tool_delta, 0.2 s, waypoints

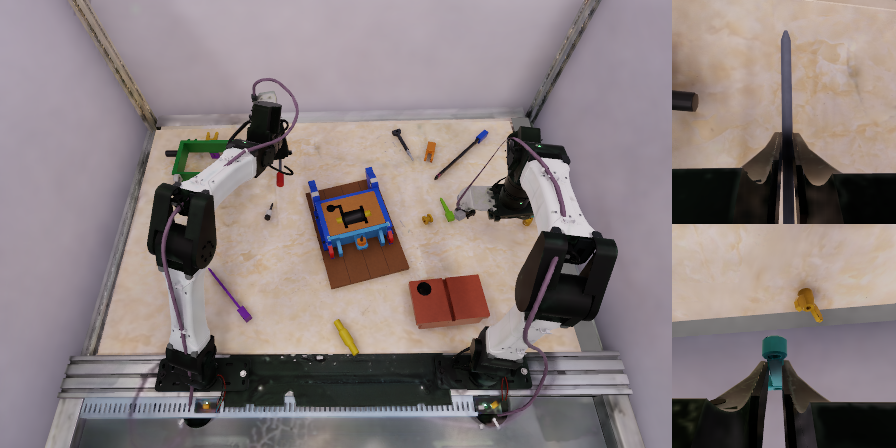R 396 809 479, 15 98 12, -3 -11 99, 10. L -178 835 716, 0 59 81, 99 -11 8, 8. Camera 945, -3 87 49, 100 3 0

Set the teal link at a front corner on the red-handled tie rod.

R565486458504532494490 L487498448481492505492
